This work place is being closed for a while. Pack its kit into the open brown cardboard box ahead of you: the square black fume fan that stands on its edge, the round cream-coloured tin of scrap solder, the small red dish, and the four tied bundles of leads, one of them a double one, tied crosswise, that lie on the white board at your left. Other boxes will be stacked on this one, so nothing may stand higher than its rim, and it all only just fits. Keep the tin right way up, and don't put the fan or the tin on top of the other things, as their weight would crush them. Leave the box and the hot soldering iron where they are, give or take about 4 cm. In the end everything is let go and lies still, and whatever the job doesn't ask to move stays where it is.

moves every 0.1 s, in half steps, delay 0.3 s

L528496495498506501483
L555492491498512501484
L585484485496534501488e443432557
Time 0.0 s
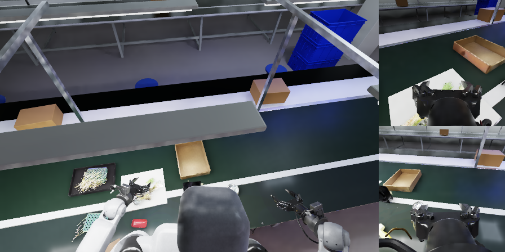C551 R615749345476559577594495534088e605721202 L430788379528561574595495469088e380737237

L596484481494554502500e422396590
L591488481495562504500
L582492484496560501500
L582492484500562500500e457384636
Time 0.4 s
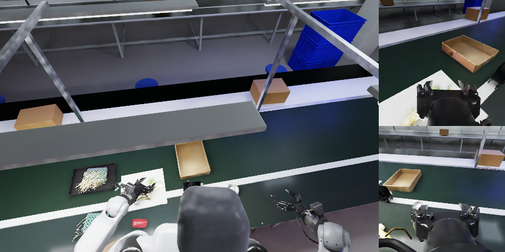C551 R615749345476559577594495534088e605721202 L443786376540562567588494453072e375730243

L570492487502554499500e476292686
L539502491501534502500
L546512481501540502500
L573502477503554492500
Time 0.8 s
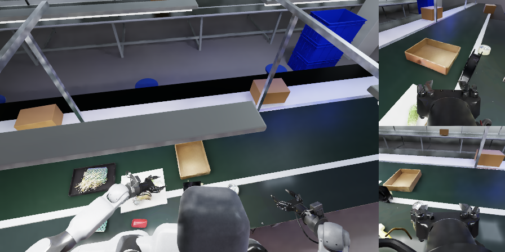C551 R615749345476559577594495534088e605721202 L462782372566561544559493420072e365708268

L586494483507560491500
L586496483506556489500
L573496488503536492500
L560498493503516497500
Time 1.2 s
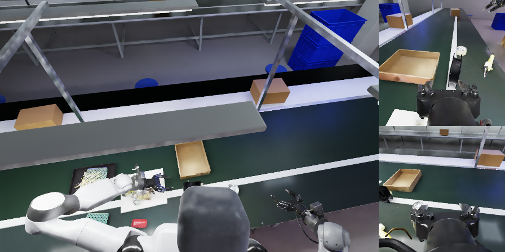C551 R615749345476559577594495534088e605721202 L475780368580557521529495404072e370680299

L535498495501506497500
L515498494
hold
hold
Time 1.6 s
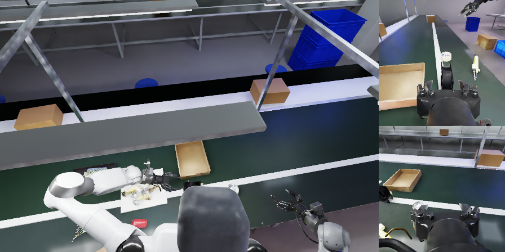C551 R615749345476559577594495534088e605721202 L489779366585552504507497400072e378677317

hold
L500498500518510501500
L500498500536522503500
L500496500558534505500
L499496503574542507500
L501492502580546507500
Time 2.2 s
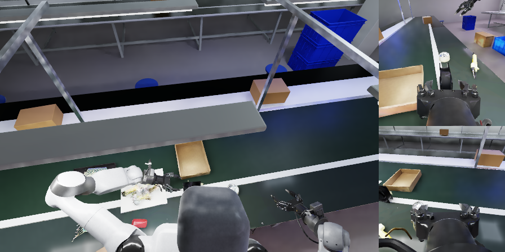C551 R615749345476559577594495534088e605721202 L489779365585553504498510400072e379678317

L502492499580548507500e477528475
L504492499578550506500e476534473
L504492500578550506500
L504494500578550506500
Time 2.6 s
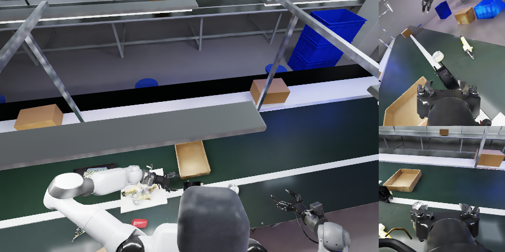C551 R615749345476559577594495534088e605721202 L488780365583556506469555422072e377679315

L504494499578550506500
L504494499576552506500
L504492499576552506500
L503494501576552506500
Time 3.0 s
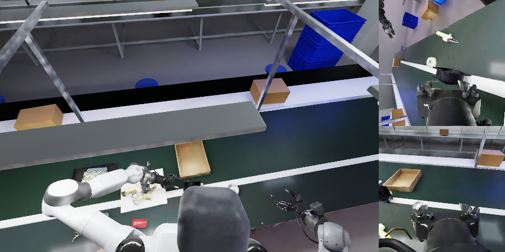C551 R615749345476559577594495534088e605721202 L487781365582557507444582490072e373685311

L503496497576554506500e503490503
L503494497576556506500e507484506
L502496495575556509500
L500498496570554509500
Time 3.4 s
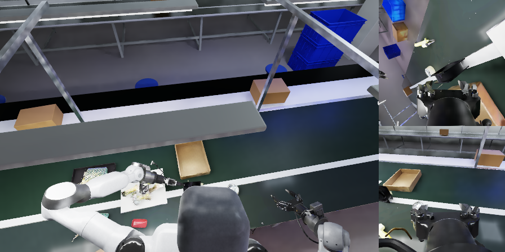C551 R615749345476559577594495534088e605721202 L486781367582557508449565556072e372686310

L501498493568554507500
L500498496554542506500
L500498496538530504500
L500498496518516501500
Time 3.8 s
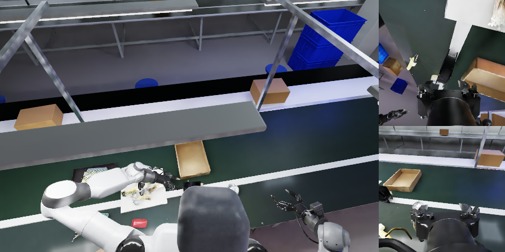C551 R615749345476559577594495534088e605721202 L486780368581559507474526593072e373684310

hold
hold
hold
hold
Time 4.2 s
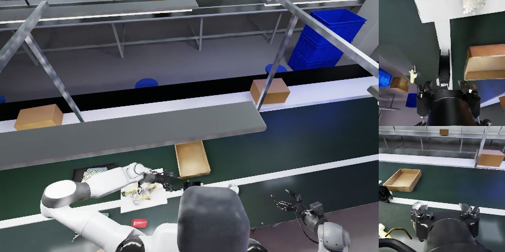C551 R615749345476559577594495534088e605721202 L486780367580559505491503600072e374683311

L523514499500498500500
L546528501
L556548495500500500500
L555560497
L549564500
L548558502
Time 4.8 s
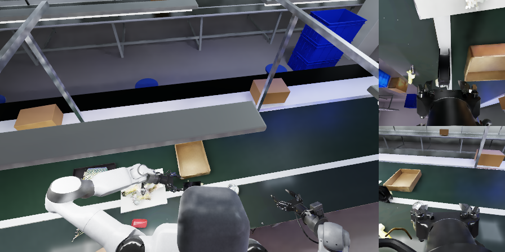C551 R615749345476559577594495534088e605721202 L492784368580559507490502599072e377684316

L538544502
L526534500
L514518503500498500460
L507508501500498500460
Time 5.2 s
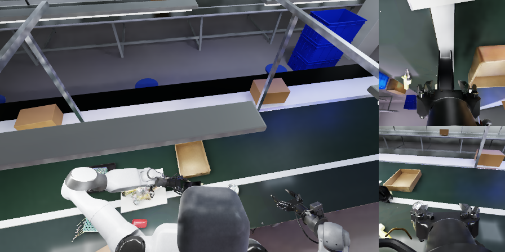C551 R615749345476559577594495534088e605721202 L502796368580560506490502599072e384688328

L504500500500500500460
L504500499500500500460
L503500501500500500462
L503500501500500500462
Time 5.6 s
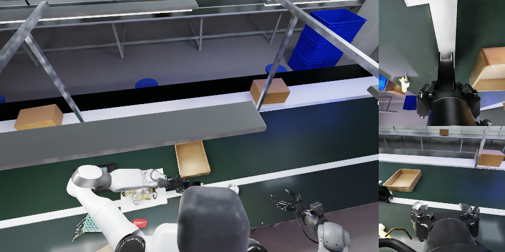C551 R615749345476559577594495534088e605721202 L504799368580560507489502599038e387690331

L503500501500500500462
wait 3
R479518513497494493500 L504470505
R458536525495490483500 L504440511
R440548533489470461500e559432535 L509402539494488496490
R435552532483454447500e587402560 L513386564489476494490
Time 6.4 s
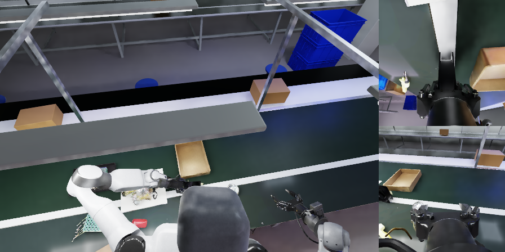C551 R615750345476560577594494534088e607720203 L504799368579560507489503599038e386689331

R435554530477446442500 L512412579480456488490
R438552529476444445500 L511448582468438485490
R439548531475440450500 L506484575462432481490
R441548530474440452500 L511494571462434476490
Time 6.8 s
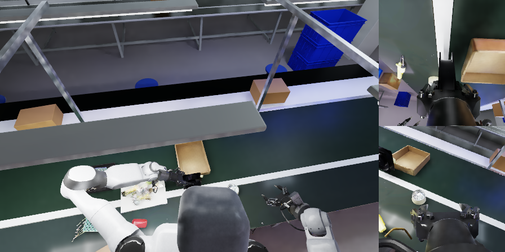C551 R602762352481575563574469560088e621707216 L504782379579559515471514595038e384685327

R445548530474438457500 L510498569463436472490e508528514
R445548530472434462500 L510498574466436468490e512528519
R448548532470432467500 L509498576467438466490
R447548534469432471500 L510500574468440463490
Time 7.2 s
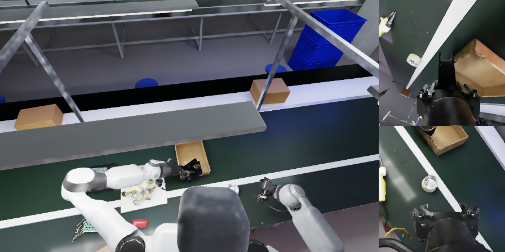C551 R590773358488591540526464589088e636699246 L504782393574555538435546561038e384689328

R448550536469434476500 L509498576470440458490
R448552536468434480500 L510498574471440455490
R453548534478456487500e463486633 L508498574472444451490
R461544531487480494500e465478596 L512496573475446448490e530552527
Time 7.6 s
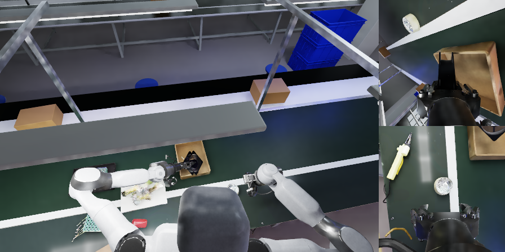C551 R580782362494598518478482596088e639698277 L505783406567550555432570520038e386696331

R484522519495492498500 L508494579478446444490e536552526
R497506508 L512494577480448444490
L507496583484454444490
L507494588487460447490e545560521
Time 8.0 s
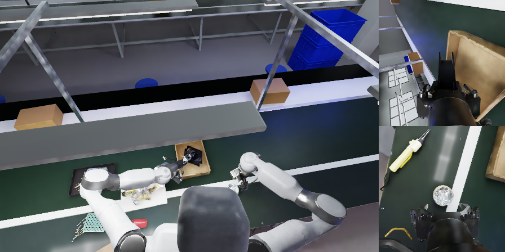C551 R571791367499600503452497587088e633697302 L506785420556541572461590478038e391708335

Re496476506 L503494578493474466490e543518528
Re496472506 L506490564500490485490
R503498501 L504488537504496494490
L499484518e507490508
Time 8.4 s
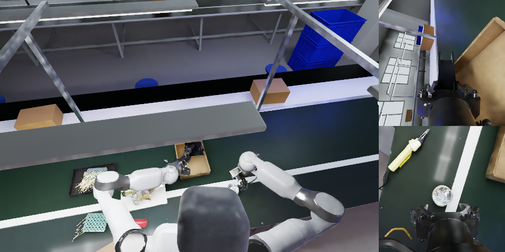C551 R571791368499600502451498587088e632697303 L508786436545534583505592460038e398721339

L504484505e502488506
L506482504
L506482504
L506482504
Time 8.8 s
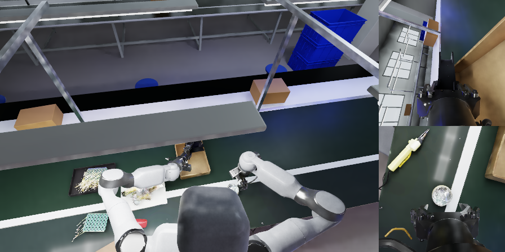C551 R571791368499600502451497587088e632694304 L508787442543532584510591460038e402721342

L504484505
L503488503
L503494501
hold
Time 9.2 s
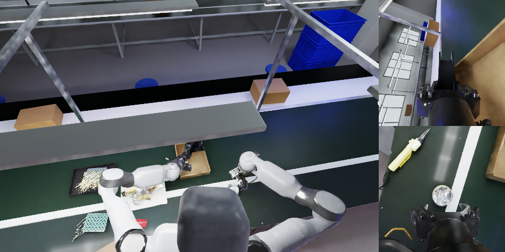C551 R571791368499600502451498587088e632694304 L509786442544531584510592461038e402720342

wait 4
R494526496 L496522501
R487552490499502498500 L494546500
R490572485 L493570499e526502516
R491574488 L496580500e535498523
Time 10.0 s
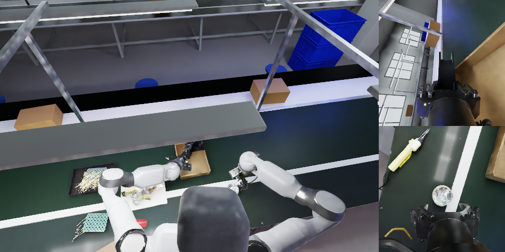C551 R570792368499600503451496587088e632694305 L509785442544530585511592462038e403720343

R500560494 L501568504
R504546494e493502514 L499558509
R504526499e495494509 L497548508e531498518
R504510499 L498540505e532486522
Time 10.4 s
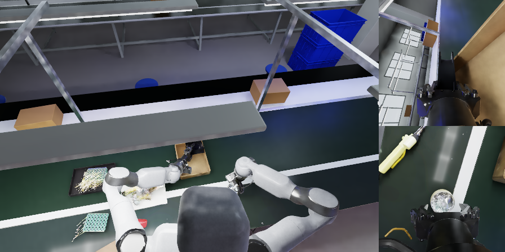C551 R568805366499600502452498587088e630697308 L510797443544530585511592462038e408722346

R503500503502500499460 L499524503486502501514
R503502503500500500460 L496520501473500498513
R503502501500500500460 L496518491468500496524
R504502500500500500460 L500516478468500496516e503444514
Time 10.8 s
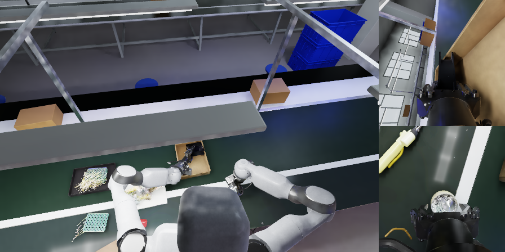C551 R568809366500600502451498587079e629697309 L511803444545533583511590459038e413720348

R503502501500500500460 L503508471468500496523e506434515
R503502501500500500460 L506504467469502497516
L504508468466502496519
L499510477465500494512
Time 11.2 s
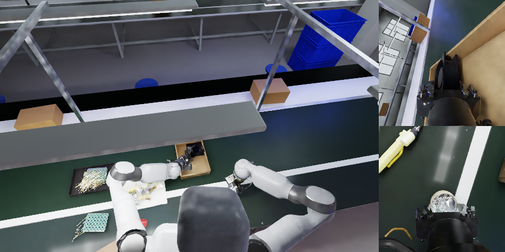C551 R568809366499600502451498587074e629697309 L511804441546548575516578440066e413713350

L499508487469500493507e507466506
L496512491470498495500e512468508
L491512495483500500500
L490512497494500500500
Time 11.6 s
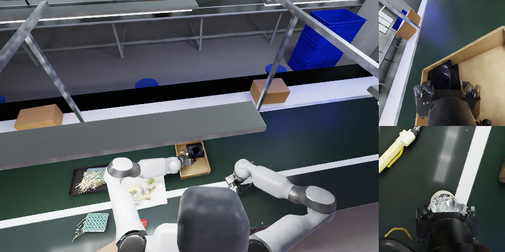C551 R568809366499600502451498587074e629697309 L513805436549561563518563425085e412706351

L492518486
L492518480
L492520480e503492501
L492518486e505492502
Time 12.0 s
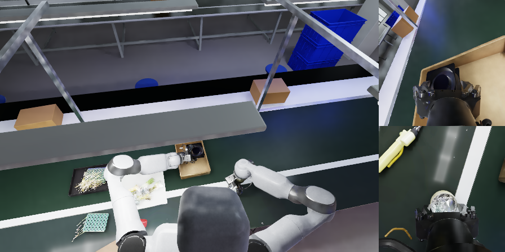C551 R568809366499600502451498587074e629697309 L514803436551565557519556420086e414702352

L492518490
L492518490
L491520488
L491520488
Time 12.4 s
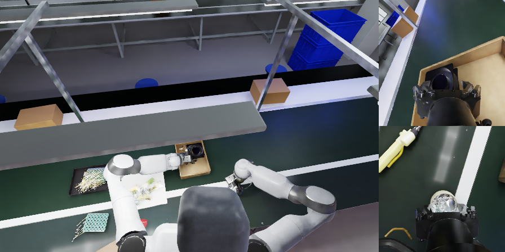C551 R568809366499600502451498587074e629697309 L514803435551565557519556420086e414701352

L494514491
L496510495
L497506497
L497504499
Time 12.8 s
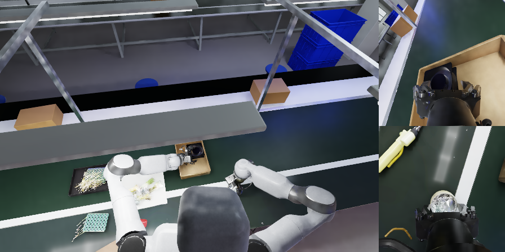C551 R568809366499600502451498587074e629697309 L514805434550565557519556419086e414701352

hold
hold
hold
R502472499 L491472493
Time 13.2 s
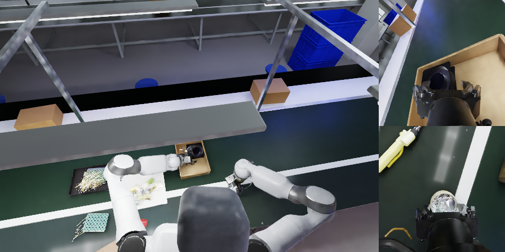C551 R568809366499600502451498587074e629696309 L513806433550566556519555419086e413700351

R502442499 L483442485
R478406520502498499490 L467406470496498501460
R457386539503492501490 L456392455492496501460
R424422567503478503490 L429422440476488505468
R405466585504470500490e428460600 L407462425462480509487
R391492589503468501490e407464613 L394488424458474513500
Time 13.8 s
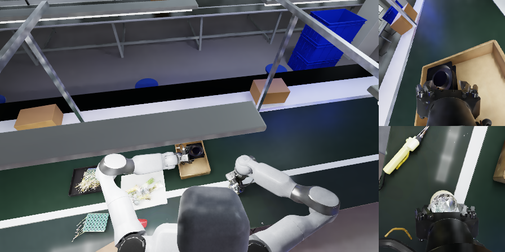C551 R567797367501600500451500587074e628693310 L507795429548569555520553417066e406693347

R399492592502468499490 L390500424455472516500
R402496595502470499490 L390504425455470518500e491436471
R397498593500470500490 L388502431458468519500e502432478
R400498590501472502490e385490574 L384504430460466525500
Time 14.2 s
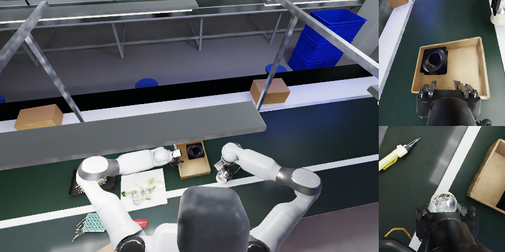C551 R548790382500600502434498575074e614687328 L487789414534585539531530410044e395681338

R402496589501474502490e383490562 L384504430463464526500
R428494574502484499490 L380504432464466529500
R445494556 L371504435466464533500e627384511
R474496527 L370506438474468532500e613416508
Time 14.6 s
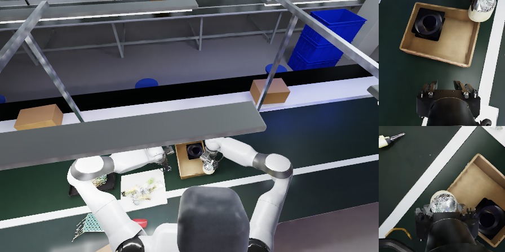C551 R528791399499600501418498558074e593687344 L465791397514598515551506414044e398667334

R487494510 L370504440480474530500
R498496501e494482500 L400506445486484519500
R497496499e491480499 L431504457495494509500e529476493
R497492503 L467502477e528480495
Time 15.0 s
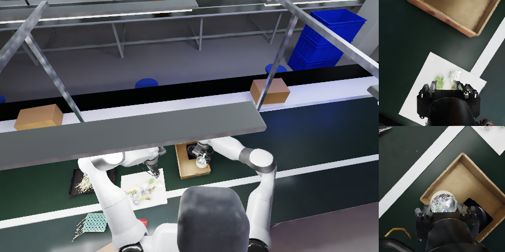C551 R519791408499600502416498554074e580687350 L438793382492599491571499430044e418648335

R494492502 L483496490
R496494501
hold
hold
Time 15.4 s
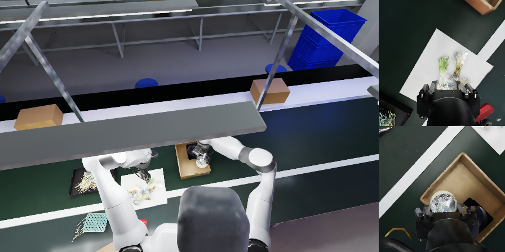C551 R519791408499600502416498554074e580685350 L429794376488599488573500432044e422645334

hold
hold
hold
R497520497500498500490 L497526503508498493500
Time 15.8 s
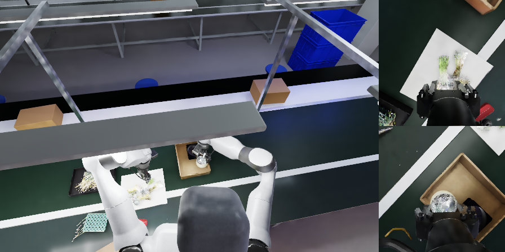C551 R519790408499600502416498554074e580685350 L429794376488599488573501432044e421645334

R494540491501496502490 L493554509514496486500
R497558488 L486574497510494487500e482536520
R502564488 L490578496509494490500e497540531
R506556493 L491562495
R504548494 L493548492
